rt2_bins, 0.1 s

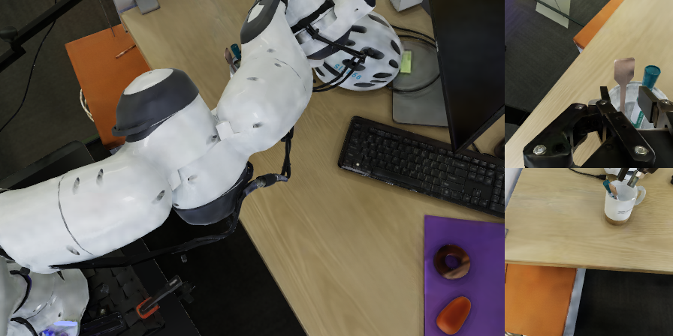R 601 235 161, -50 44 -74, 81 55 -22, 37. Camera 235 -329 1167, 21 30 -93, 82 -57 0

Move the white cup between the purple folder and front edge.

0 128 128 128 128 128 128 149
